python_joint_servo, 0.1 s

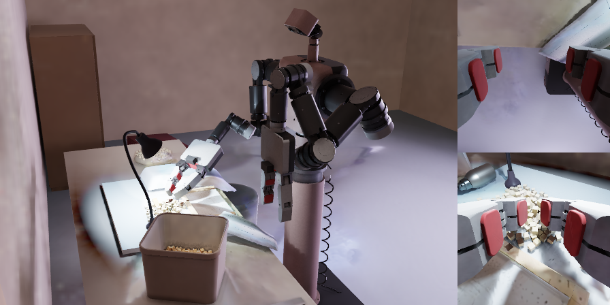R joints -88 102 -152 98 -34 -58 -147, 565 -17 53, 73 45 -52, 51 -86 -2, 26. L joints -148 -73 115 -114 -73 147 -71, 336 417 153, -2 -3 -100, 0 -100 3, 104. Camera 945 1681 851, -32 -88 -34, -94 34 0
right.servo_j([-1.535, 1.783, -2.651, 1.706, -0.591, -1.020, -2.557])
right.gripper.move(0.026)
left.servo_j([-2.582, -1.275, 2.007, -1.983, -1.275, 2.563, -1.240])
left.gripper.move(0.104)

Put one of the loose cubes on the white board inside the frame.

right.servo_j([-1.541, 1.782, -2.650, 1.703, -0.597, -1.015, -2.554])
right.gripper.move(0.035)
left.servo_j([-2.578, -1.278, 2.008, -1.991, -1.280, 2.563, -1.251])
left.gripper.move(0.105)
